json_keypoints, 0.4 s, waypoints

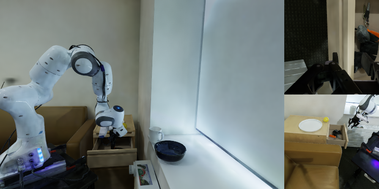R 461 -71 193, 17 38 -91, 69 61 38, 46. Camera -205 -846 709, 79 60 -13, 60 -80 1
{"arm": {"points": [440.4, -116.1, 302.1, 438.3, -91.1, 180.2, 483.6, -50.6, 205.6]}}

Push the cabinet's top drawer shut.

{"arm": {"points": [435.6, -167.3, 252.9, 443.0, -123.3, 136.7, 486.2, -87.5, 171.9]}}
